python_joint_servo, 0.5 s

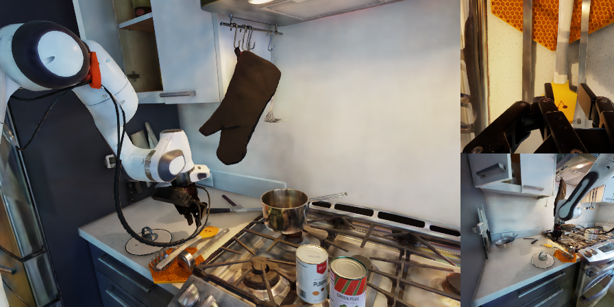R joints -2 19 10 -129 -7 158 6, 576 85 95, 15 2 -99, -13 99 0, 33. Camera 5 -572 564, 75 61 -26, 61 -78 -8
arm.servo_j([-0.029, 0.329, 0.168, -2.250, -0.127, 2.749, 0.102])
arm.gripper.move(0.033)

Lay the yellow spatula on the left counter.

arm.servo_j([-0.012, 0.436, 0.146, -2.219, -0.169, 2.824, 0.125])
arm.gripper.move(0.034)
